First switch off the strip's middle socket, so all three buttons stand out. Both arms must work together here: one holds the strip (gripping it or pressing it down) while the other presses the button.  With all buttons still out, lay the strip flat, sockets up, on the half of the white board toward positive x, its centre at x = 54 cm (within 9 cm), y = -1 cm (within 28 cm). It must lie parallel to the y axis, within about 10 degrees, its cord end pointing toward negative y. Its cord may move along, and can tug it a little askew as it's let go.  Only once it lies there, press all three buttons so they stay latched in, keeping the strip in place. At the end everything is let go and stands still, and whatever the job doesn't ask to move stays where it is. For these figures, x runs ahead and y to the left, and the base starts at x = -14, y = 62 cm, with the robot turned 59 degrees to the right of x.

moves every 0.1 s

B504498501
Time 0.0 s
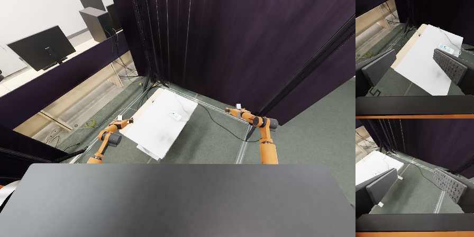C557 R598686397499566575600500500072e603644259 L399700381499567574600498503073e397647242 E500558

R502501499 B509496503
R502501499 B513494504
B517492504
B518491505
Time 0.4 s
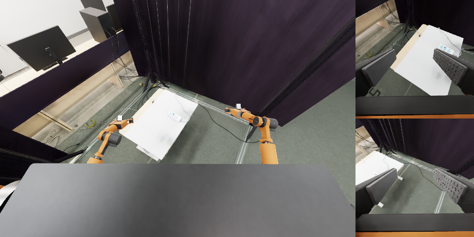C557 R598686398499566575600500500072e603644259 L399700381499567574600498503073e397647242 E500558

B518491505
B518491505
B518491505
B518491505
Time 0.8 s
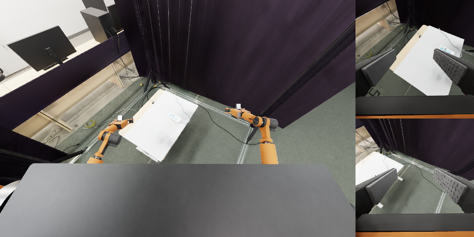C557 R598686397499566575600500500072e603644259 L399700381499567574600498503073e397647242 E500558

B518491505
B518491506
B518491506
B518491505
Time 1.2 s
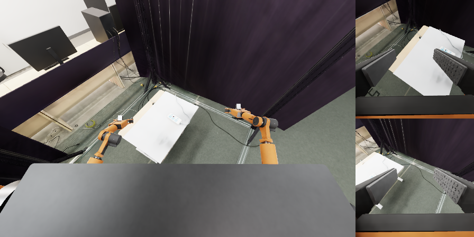C557 R598686397499566575600500500072e603644258 L399700381499567574600498503073e397647242 E500558

B518491505
B518492505
B518492505
B517491505
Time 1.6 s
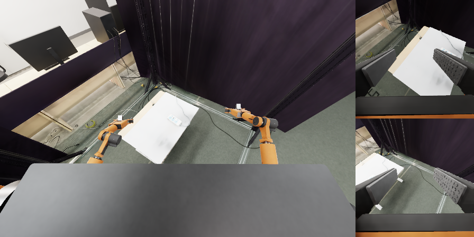C557 R598686397499566575600500500072e603644258 L399700381499567574600498503073e397647242 E500558

B517491505
B517491505
B518491505
B518491506
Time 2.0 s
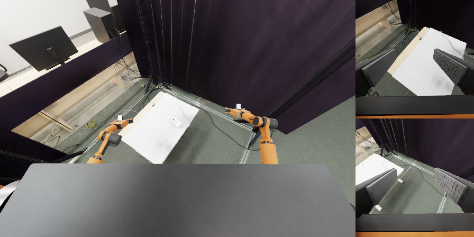C557 R598686397499566575600500500072e603644258 L399700381499567574600498503073e397647242 E500558

B518491506
B518491505
B518491505
B518491505
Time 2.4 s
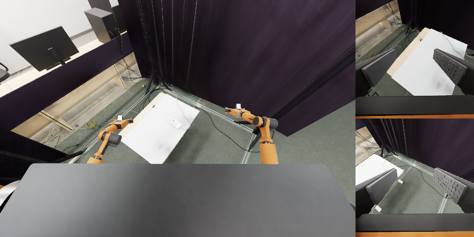C557 R598686397499566575600500500072e603644258 L399700381499567574600498503073e397647242 E500558

B518491505
B518491505
B518491505
B518491505
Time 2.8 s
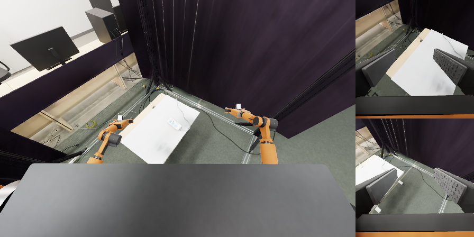C557 R598686397499566575600500500072e603644258 L399700381499567574600498503073e397647242 E500558

B518491505
B518491506
B518491506
B518491506
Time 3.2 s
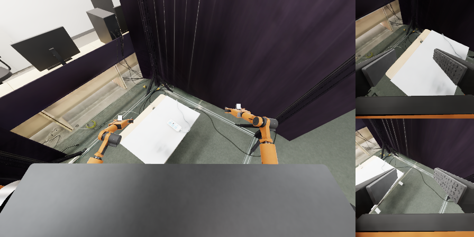C557 R598686397499566575600500500072e603644258 L399700381499567574600498503073e397647242 E500558

B517491505
B517491505
B517491505
B518491505
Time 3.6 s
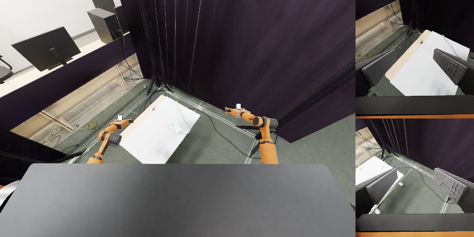C557 R598686397499566575600500500072e603644258 L399700381499567574600498503073e397647242 E500558

B518491505
B518491505
B518491505
B518491505
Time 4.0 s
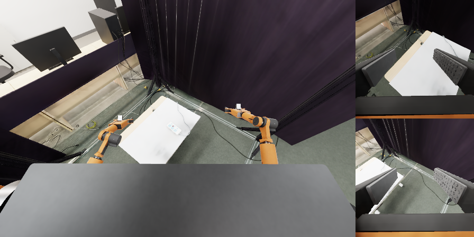C557 R598686397499566575600500500072e603644258 L399700381499567574600498503073e397647242 E500558

B518491505
B518491505
B518491505
B518491506
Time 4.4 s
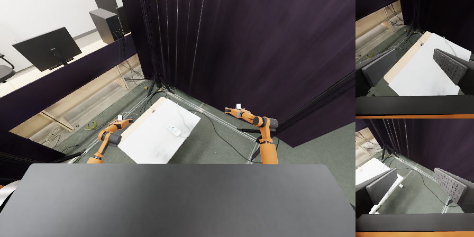C557 R598686397499566575600500500072e603644258 L399700381499567574600498503073e397647242 E500558

B517491506
B517491505
B517491505
B518491505
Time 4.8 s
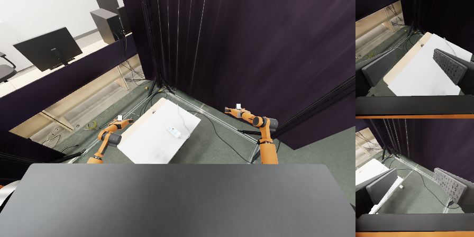C557 R598686397499566575600500500072e603644258 L399700381499567574600498503073e397647242 E500558

B518491505
B518491505
B518491505
B518491506
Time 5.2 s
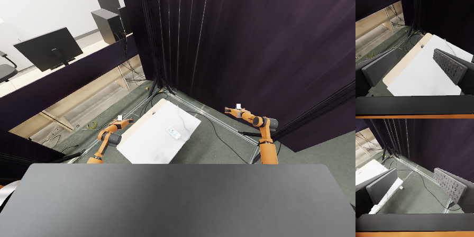C557 R598686397499566575600500500072e603644258 L399700381499567574600498503073e397647242 E500558

B518491505
B518491505
B518491505
B517491505
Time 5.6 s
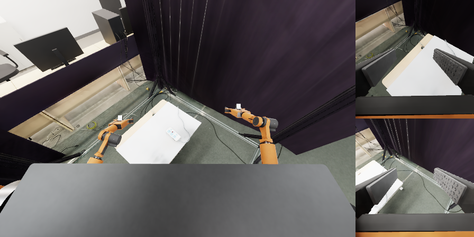C557 R598686397499566575600500500072e603644258 L399700381499567574600498503073e397647242 E500558

B517491505
B517491505
B518491505
B518491506
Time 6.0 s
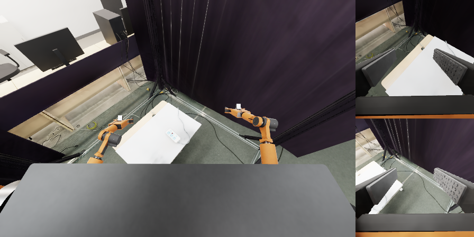C557 R598686397499566575600500500072e603644258 L399700381499567574600498503073e397647242 E500558

B518491506
B518491505
B518491505
B518491505
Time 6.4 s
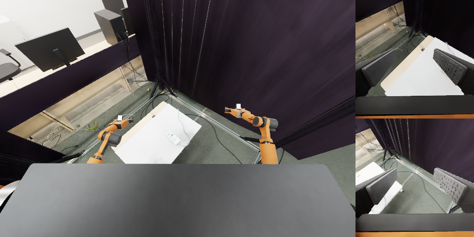C557 R598686397499566575600500500072e603644258 L399700381499567574600498503073e397647242 E500558

B518491505
B517491505
B517491505
B517491505
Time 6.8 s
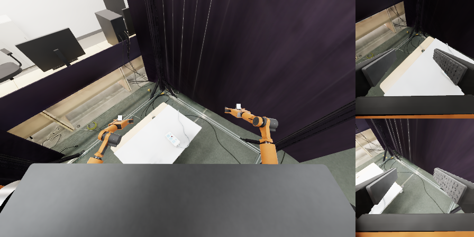C557 R598686397499566575600500500072e603644258 L399700381499567574600498503073e397647242 E500558

B518491505
B518491506
B518491506
B518491505
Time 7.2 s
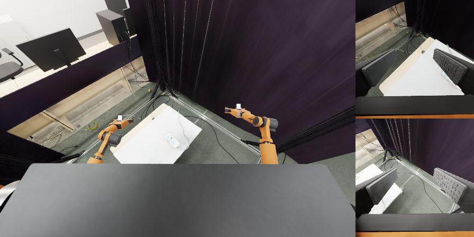C557 R598686397499566575600500500072e603644258 L399700381499567574600498503073e397647242 E500558

B518491505
B517491505
B517491505
B517491505
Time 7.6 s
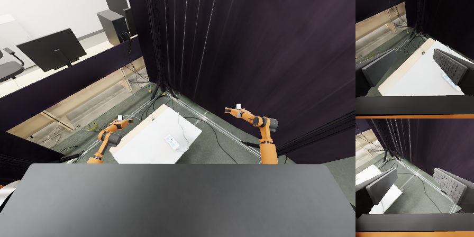C557 R598686397499566575600500500072e603644258 L399700381499567574600498503073e397647242 E500558

B518491505
B518491505
B518491505
B518491505
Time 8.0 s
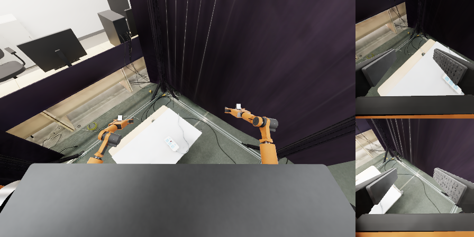C557 R598686397499566575600500500072e603644258 L399700381499567574600498503073e397647242 E500558

B518491505
B517491506
B517491506
B517491506
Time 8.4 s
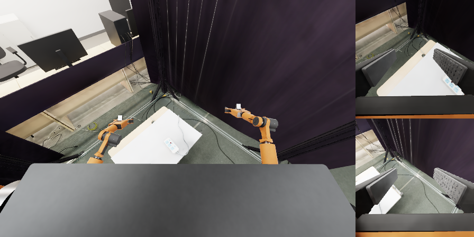C557 R598686397499566575600500500072e603644258 L399700381499567574600498503073e397647242 E500558

B518491505
B518491505
B518491505
B518491505
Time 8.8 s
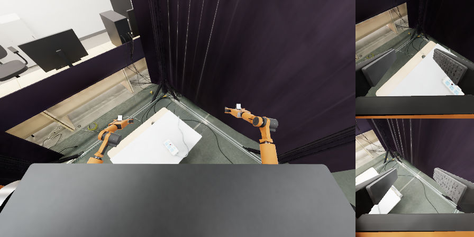C557 R598686397499566575600500500072e603644258 L399700381499567574600498503073e397647242 E500558

B517491505
B517491505
B517491505
B518491505
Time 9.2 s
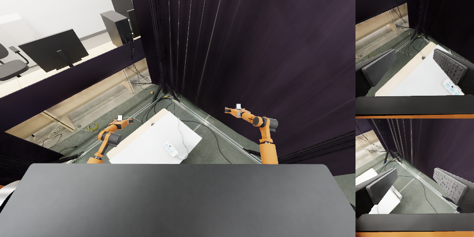C557 R598686397499566575600500500072e603644258 L399700381499567574600498503073e397647242 E500558

B518491505
B518491506
B518491506
B517491505
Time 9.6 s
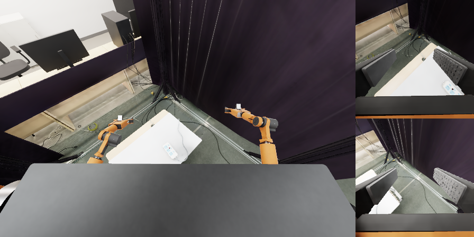C557 R598686397499566575600500500072e603644258 L399700381499567574600498503073e397647242 E500558

B517491505
B517490505
B518491505
B518491505
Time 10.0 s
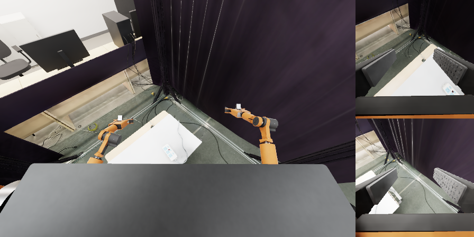C557 R598686397499566575600500500072e603644258 L399700381499567574600498503073e397647242 E500558

B518491505
B518491505
B517491506
B517491506
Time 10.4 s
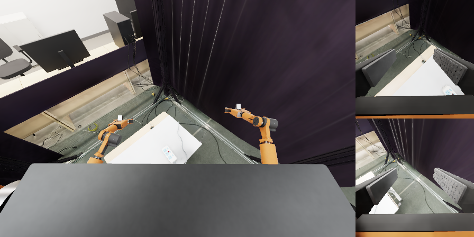C557 R598686397499566575600500500072e603644258 L399700381499567574600498503073e397647242 E500558

B517491505
B517491505
B518490505
B518490505
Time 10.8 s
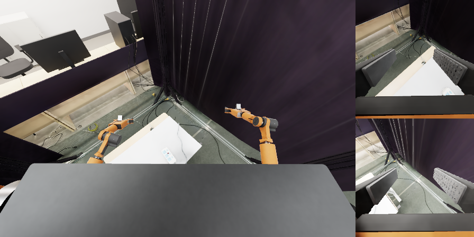C557 R598686397499566575600500500072e603644258 L399700381499567574600498503073e397647242 E500558

B518490505
B518491505
B517491505
B517491505
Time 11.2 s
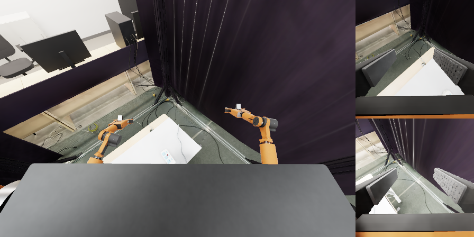C557 R598686397499566575600500500072e603644258 L399700381499567574600498503073e397647242 E500558

B517491505
B518491505
B518491506
B518491506
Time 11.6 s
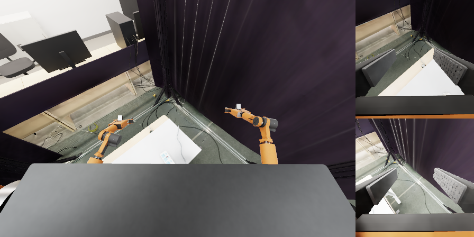C557 R598686397499566575600500500072e603644258 L399700381499567574600498503073e397647242 E500558

B518491506
B517491505
B517491505
B517491505
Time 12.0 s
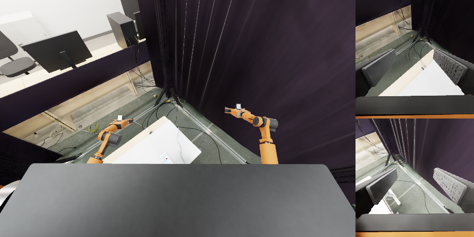C557 R598686397499566575600500500072e603644258 L399700381499567574600498503073e397647242 E500558

B513493504
B508495502
B504497501
hold
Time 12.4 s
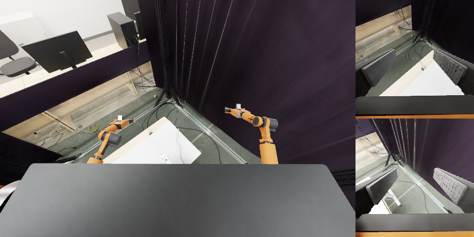C557 R598686397499566575600500500072e603645258 L399700381499567574600498503073e397647242 E500558

hold
R500507500e500507500 L500507500e500507500
R499513500e500514500 L500514500e500514500
R499517500e500517500 L500518500e500517500
R500518500e500517500 L500518500e500518500
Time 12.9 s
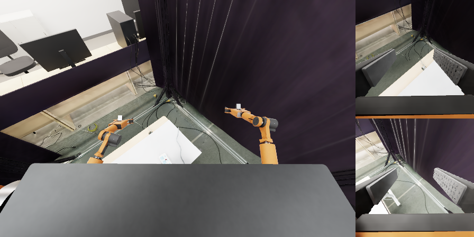C557 R598686397499566575600500501072e603644258 L399700381499567574600498503073e397647242 E500558

R500518500e500518500 L500517500e500518500
R500517500e500518500 L500517500e500518500
R500517500e500517500 L500517500e500517500
R500518500e500517500 L499517500e500517499
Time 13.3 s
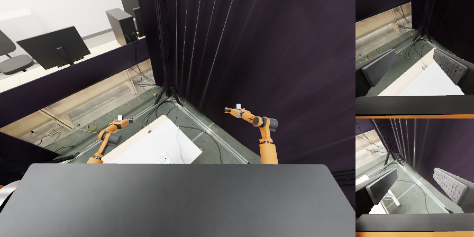C557 R598686397499566575600500501072e603644258 L399700381499567574600498503073e397647242 E500558

R500517500e500517500 L499517500e500517500
R500517500e500518500 L500518500e500518500
R500518500e500518500 L500518500e500518500
R500518501e500517500 L500517500e500517500
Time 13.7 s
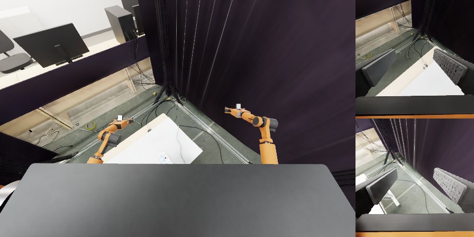C557 R598686397499566575600500501072e603644258 L399700381499567574600498503073e397647242 E500558

R500517500e500517500 L500517500e500517500
R500517500e500518500 L500517499e500518500
R500518500e500518500 L500517500e500518500
R500517500e500517500 L500518500e500517500
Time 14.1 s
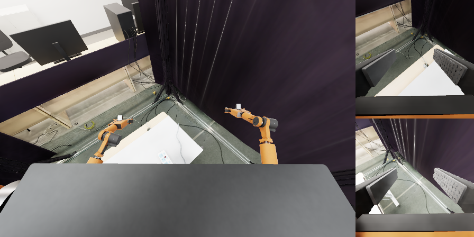C557 R598686397499566575600500501072e603644258 L399700381499567574600498503073e397647242 E500558

R500517500e500517500 L500518500e500517500
R500517500e500517500 L500517500e500517500
R500518500e500518500 L500517500e500518500
R500518500e500518500 L500517500e500518500
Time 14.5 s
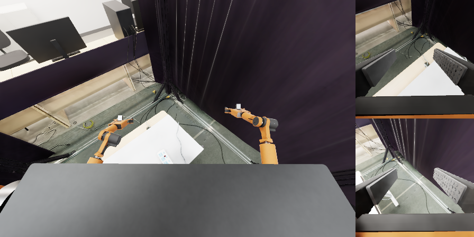C557 R598686397499566575600500501072e603644258 L399700381499567574600498503073e397647242 E500558

R500517500e500517500 L500518500e500517500
R499517500e500517500 L500518500e500517500
R500517501e500517501 L500517500e500517500
R500518501e500518501 L500517500e500518500
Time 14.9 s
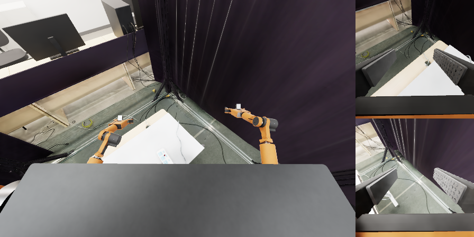C557 R598686397499566575600500501072e603644258 L399700381499567574600498503073e397647242 E500558

R500517500e500518500 L499517500e500518500
R500517500e500517500 L500518499e500517499
R500518500e500517500 L500518500e500517500
R500518500e500517500 L500518500e500517500
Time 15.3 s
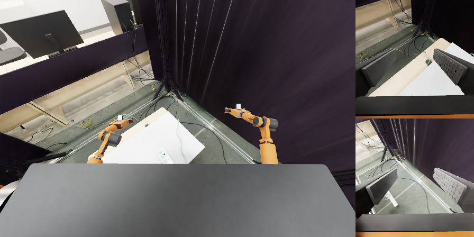C557 R598686397499566575600500501072e603644258 L399700381499567574600498503073e397647242 E500558

R500517500e500518500 L500517500e500518500
R499517500e500518500 L500517500e500518500
R500518500e500517500 L500518499e500517500
R500517500e500517500 L500517500e500517500
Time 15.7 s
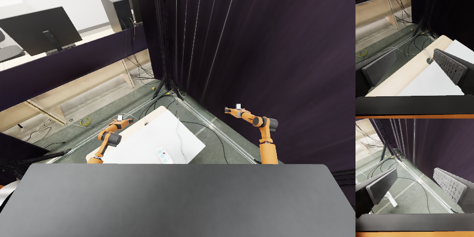C557 R598686397499566575600500501072e603644258 L399700381499567574600499503073e397647242 E500558

R500517500e500517500 L500517500e500517500
R500518500e500518500 L500518500e500518500
R500517501e500518501 L500518500e500518500
R500511500e500511500 L499512500e500511500
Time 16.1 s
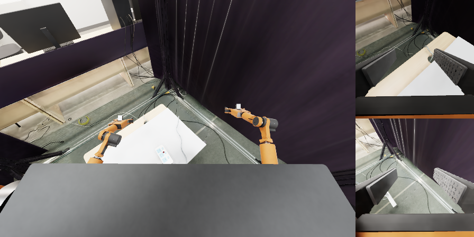C557 R598686397499566575600500501072e603644258 L399700381499567574600499503073e397647242 E500558

R500505500e500505500 L499506499e500505500
R500503500e500503500 L500502499e500503500
R500503500e500504500 L500502500e500504500
R500503500e500505501 L500503500e500505500
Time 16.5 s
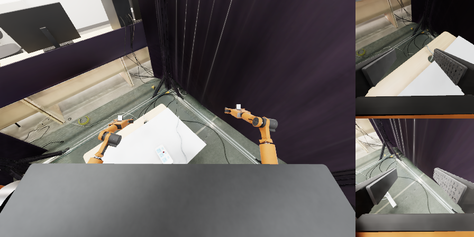C557 R599687397500566575600500501072e603644258 L399700381499567574600499503073e397647242 E500558

R500502500e500506501 L500503500e499506500
R500503500e500504501 L500504500e499504500
R499503500e500503501 L500503500e500503500
R499503501e500504501 L500503500e500504500
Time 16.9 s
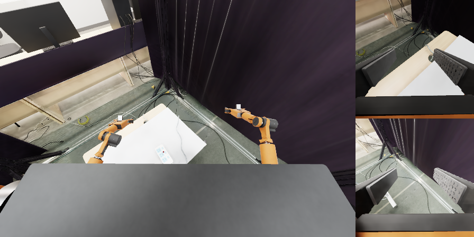C557 R599687397500566575600500500072e603644258 L399701381499567574600499503073e397647242 E500558

R500503500e501505501 L500502500e500505500
R500502500e501506501 L500502500e500506500
R500503500e500504501 L500504500e500505500
R500503500e500503500 L500503499e500504500
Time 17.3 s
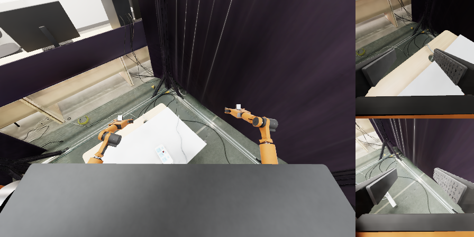C557 R598686397500566575600500501072e603644258 L399700381499567574600499503073e397647242 E500558

Re500503501 Le500503500
Re500503501 Le500503500
Re500503501 Le500503500
Re500503501 Le500503500
Re500503501 Le499503500
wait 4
R476503486498497500500 L512503490494497497500
R452507471496494500500 L525506479488495495500
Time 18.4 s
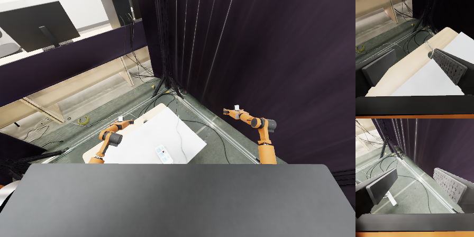C557 R592687393498567574600500504072e600645256 L402702377499572569600497506073e400647242 E500558

R444509466495493500500 L530506476486495494500
R445509466494493500500 L529506475486494494500
R445509466494493500500 L529505476486494494500
R444508466495493500500 L529505476486495493500e512499514
